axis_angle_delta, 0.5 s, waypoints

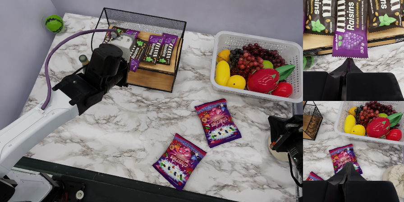R 307 -305 304, 90 15 -40, 16 -99 -1, 0. L 433 122 184, 78 -15 -61, -18 -98 0, 0. Camera 134 -29 779, 32 7 -94, 18 -98 -1

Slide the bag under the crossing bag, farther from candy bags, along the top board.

right position: 0.0 0.0 0.0; rotation: 0.23 -0.63 0.74 0.1
left position: 1.5 -0.5 -0.5; rotation: 0.53 0.64 -0.56 1.8
